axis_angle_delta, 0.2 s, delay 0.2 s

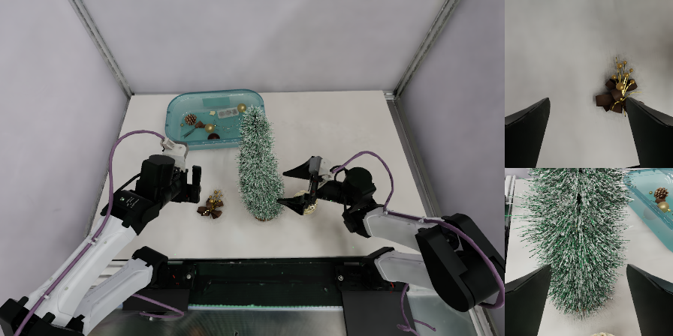R 221 -59 164, 25 97 -1, 97 -25 4, 84. L 231 231 154, 73 -13 -67, -17 -99 0, 83. Camera -125 11 855, 51 3 -86, 1 -100 -3

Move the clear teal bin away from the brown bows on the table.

right position: 2.5 -2.8 0.1; rotation: -0.64 0.60 -0.48 7.8; gripper: 8.4
left position: 0.0 0.0 0.0; gripper: 8.4
